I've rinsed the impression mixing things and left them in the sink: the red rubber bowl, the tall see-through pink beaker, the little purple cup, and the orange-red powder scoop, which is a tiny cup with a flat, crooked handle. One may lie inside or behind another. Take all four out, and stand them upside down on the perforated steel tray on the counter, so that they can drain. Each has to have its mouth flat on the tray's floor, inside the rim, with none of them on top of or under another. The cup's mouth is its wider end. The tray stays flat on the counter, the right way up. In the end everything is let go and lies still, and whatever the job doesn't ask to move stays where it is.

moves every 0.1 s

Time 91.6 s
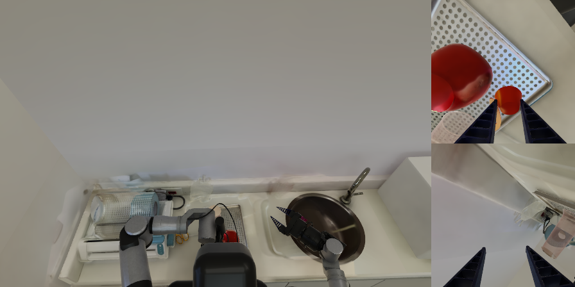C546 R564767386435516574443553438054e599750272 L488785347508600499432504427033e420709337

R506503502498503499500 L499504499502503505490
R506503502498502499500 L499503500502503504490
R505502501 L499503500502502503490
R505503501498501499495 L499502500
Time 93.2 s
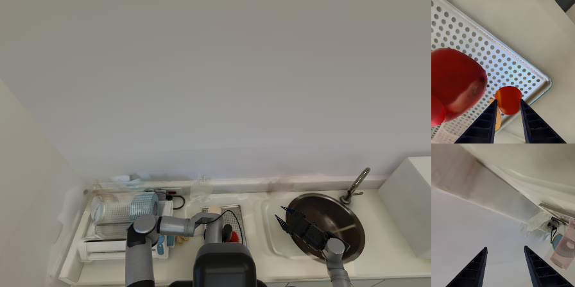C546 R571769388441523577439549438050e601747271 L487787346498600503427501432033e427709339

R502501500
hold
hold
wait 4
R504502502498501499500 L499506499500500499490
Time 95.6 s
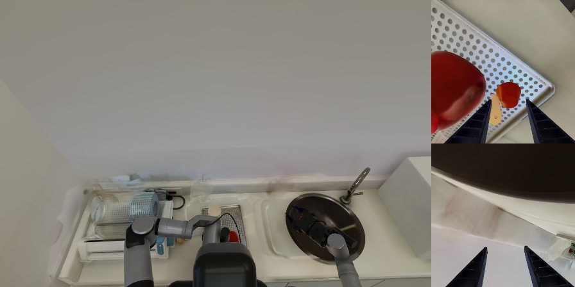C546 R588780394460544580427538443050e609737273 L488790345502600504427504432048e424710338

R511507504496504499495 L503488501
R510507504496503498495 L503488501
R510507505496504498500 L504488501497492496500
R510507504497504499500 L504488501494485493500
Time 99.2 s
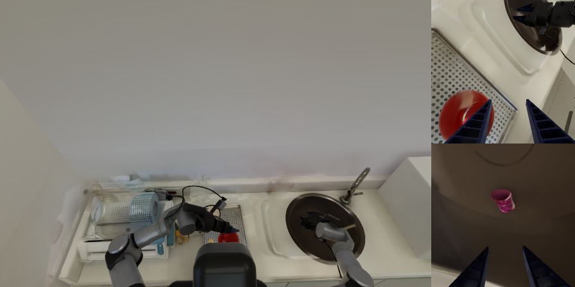C546 R617810401497579562410525465046e609727295 L515763363577562515558443442048e404727326

R503508501497503499500 L508496506496490495500
R502507501498502500500 L507496506497491495500
R502507501498502500500 L508496507495490494500
R503508500497502499500 L507498507495491495500
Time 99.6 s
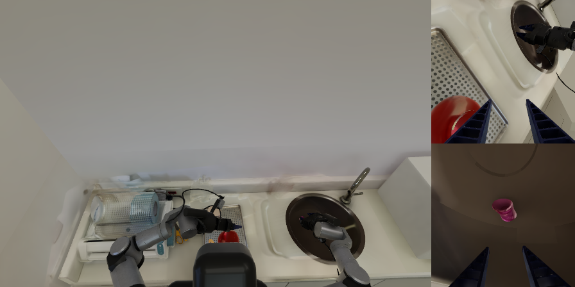C546 R619813400500581559409524467046e608728297 L518762367578558523561435455048e405730325

R501504501 L505498504498495497500
R500504501499501500500 L505498503498495497500
R501506501498502500500 L506497505497493496500
R501506500 L506497505497493496500
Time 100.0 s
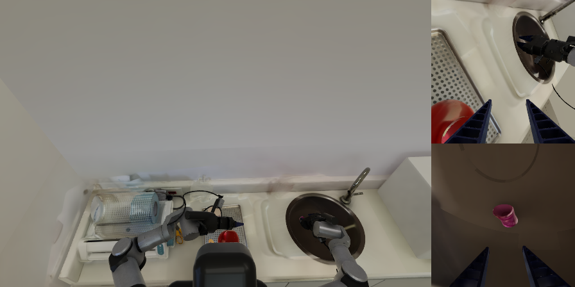C546 R619815401502582557408524469046e607729299 L521761369578555528562431464048e406732325

R501505501499501500500 L505498505497494496500
R501505501498501500500 L504498504498495497500
R500503501 L503498504498495497500
R501501501500501500500 L504498503498496497500
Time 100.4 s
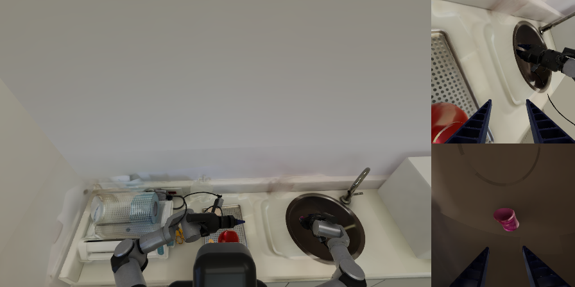C546 R620816401503583555407523470046e606729300 L522761371578553533562427471048e408735324

R500502500 L503499503498496498500
R499502500 L503498503498496498500
R499503500499500500500 L502499503498497498500
R500503500 L502499503498497498500
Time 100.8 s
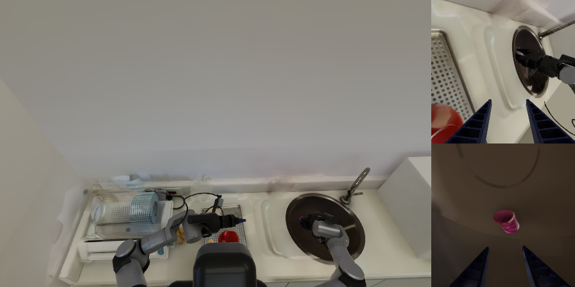C546 R620817401503584555407523471046e606730301 L523760372578552535561424476048e409736324

L502499503498496498500
R500501501499501500500 L502500503498496498500
R499502501 L502500502499497498500
R499502501 L502499502499497499500
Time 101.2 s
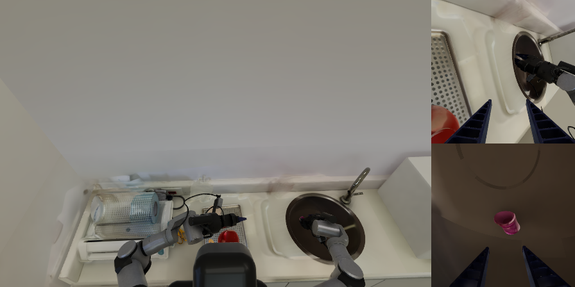C546 R621818401504584554407523471046e605730301 L524760373577551539560422481048e410738323

R500503500 L502499502498497498500
R500502500499501499500 L503498503498497498500
R500502501 L502499504499497498500
R498502502 L502499504499497498500
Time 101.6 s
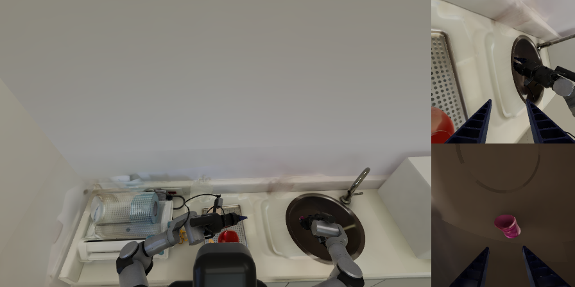C546 R621819400505585553407523472046e605730302 L525759374577549541559421485048e412739323

L501500502
hold
hold
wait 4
R502508500499500500500
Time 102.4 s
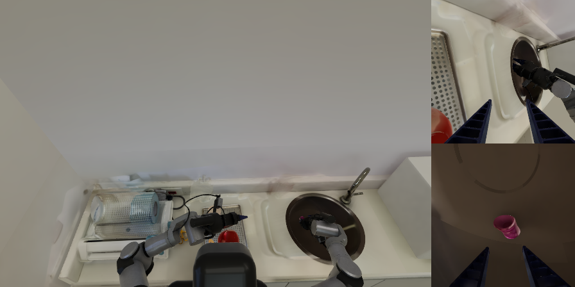C546 R621820401505585553407523471046e604731303 L525759375577549541559420486048e412740323

R504517500498500500500
R505519500497501499500
R506517501498502499500
R504513501498501499500
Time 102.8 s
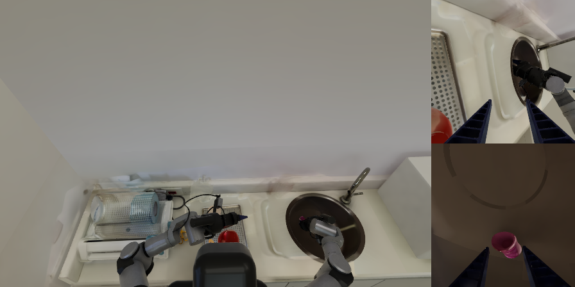C546 R622827401506586550407524471046e598735308 L525759375577549541559420486048e412740323

R504510499
R503504501
R502503500
R501502499499500500494
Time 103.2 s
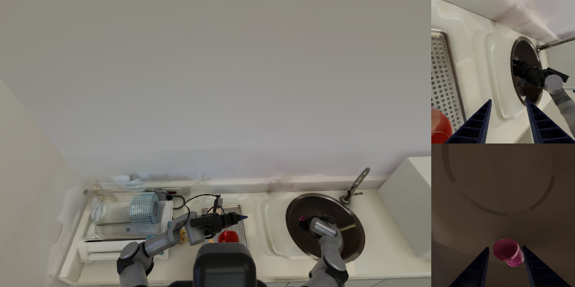C546 R623829401507587550407524471044e596737310 L525759375577549541559420486048e412740323

R500502498499500500494
R500502498499500500487
R500501498499500500487
R500501499499500500487
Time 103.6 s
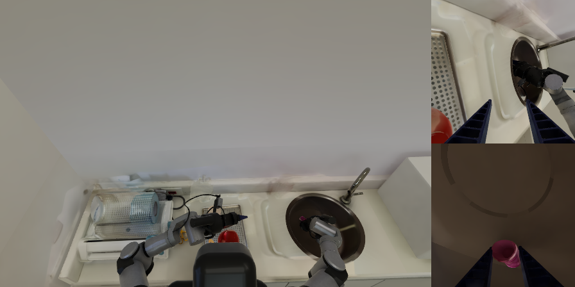C546 R623829401507587549407523471035e595737311 L525759375577549541559420486048e412740323

R500501499499500500494
R500501499500500500494
R499497499500499500494
R499493499500498501504
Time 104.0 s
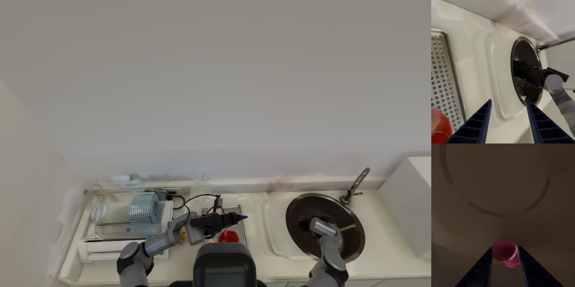C546 R622829401506587549407523470035e596736310 L525759375577549541559420486048e412740323

R498486500501496501500
R498480500501495502500
R492463498502490504500
R487448498503486506500
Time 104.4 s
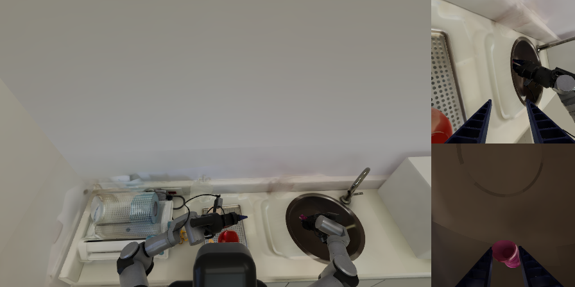C546 R620817399496587550411519460035e603731305 L525759375577549541559420486048e412740323

R482444496504485506500
R477446494504485506500
R470453490503484506500
R464456489503484506500e511488484
